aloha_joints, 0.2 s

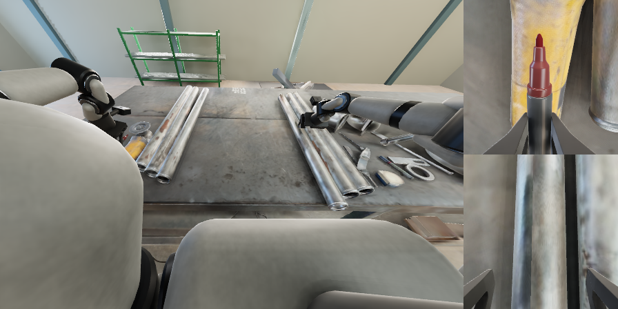R joints -65 48 -61 -67 92 36 13, 642 -338 90, 62 -3 -78, -4 -100 0, 65. L joints -59 74 -46 -87 60 79 -14, 450 494 122, 11 20 -97, -9 -97 -21, 15. Torso joints 649. Base. Camera 64 59 462, 70 -2 -72, 0 -100 2
[-1.036, 1.285, -0.811, -1.522, 1.043, 1.371, -0.239, 0.16, -1.140, 0.831, -1.069, -1.170, 1.601, 0.624, 0.225, 0.72, 0.649, 0.000, 0.000, 0.000]

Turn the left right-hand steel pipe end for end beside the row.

[-1.085, 1.272, -0.893, -1.458, 1.053, 1.352, -0.236, 0.00, -1.159, 0.821, -1.113, -1.154, 1.630, 0.600, 0.225, 0.73, 0.649, 0.000, 0.000, -0.001]
